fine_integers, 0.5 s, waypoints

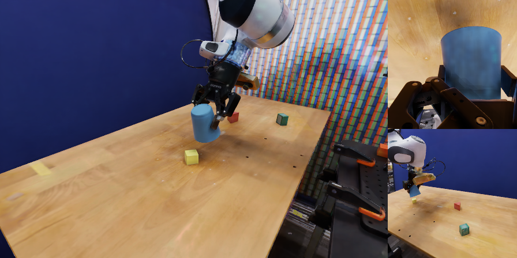R 532 167 112, 8 48 -87, -98 18 1, 69. Camera 242 600 330, 54 -73 -41, -79 -61 3
53194,16717,11188,-17414,20852,4683,6885

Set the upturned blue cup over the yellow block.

54221,19622,9912,-15847,18854,6516,2817
